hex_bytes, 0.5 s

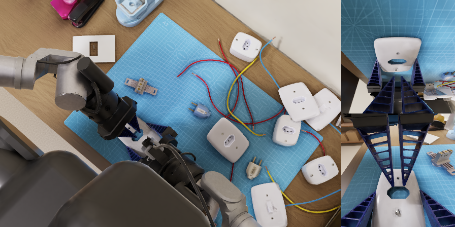R -92 1117 133, -69 42 59, 65 0 76, 84. L -96 1074 138, 40 87 -29, 60 -1 80, 14. Camera 1127, 0 98 18, 100 0 0

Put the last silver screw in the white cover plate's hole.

8008008008008008005657957EF8B1800800800DDC
